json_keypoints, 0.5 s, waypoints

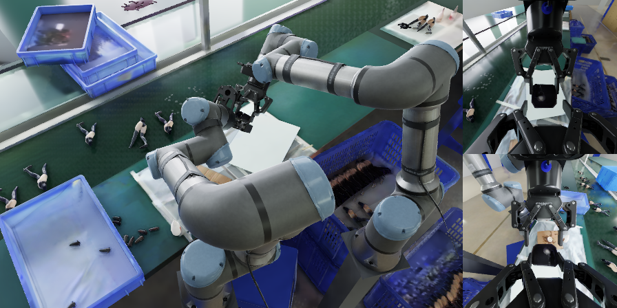R 479 41 242, -47 53 -71, 74 67 0, 58. L 457 65 241, 47 -53 -71, -75 -67 0, 80. Camera -396 299 1096, 64 -16 -76, -24 -97 0
{"right": {"points": [536.2, -22.2, 327.2, 450.4, 14.9, 242.4, 508.5, 67.2, 242.5]}, "left": {"points": [400.9, 128.1, 325.3, 420.0, 31.4, 240.7, 494.4, 97.7, 240.3]}}

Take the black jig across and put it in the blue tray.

{"right": {"points": [536.1, -22.3, 327.2, 465.1, 28.1, 242.4, 493.8, 54.0, 242.5]}, "left": {"points": [407.8, 119.1, 314.1, 427.0, 22.6, 229.3, 501.3, 88.9, 229.1]}}
